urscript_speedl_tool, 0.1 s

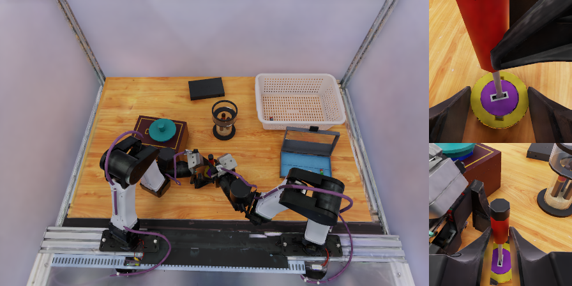R -19 855 419, -49 3 87, 87 -2 49, 18. L -22 942 425, 97 17 16, 15 2 -99, 65. Camera 976, -1 86 50, 100 2 0

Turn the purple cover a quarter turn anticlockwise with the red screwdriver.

speedl(in_tool([-0.007, 0.005, 0.002, 0.65, -0.02, 0.02]), a=5) # right
rq_move(255) # right
speedl(in_tool([0.002, 0.004, 0.001, 0.00, 0.00, 0.00]), a=5) # left
rq_move(181) # left
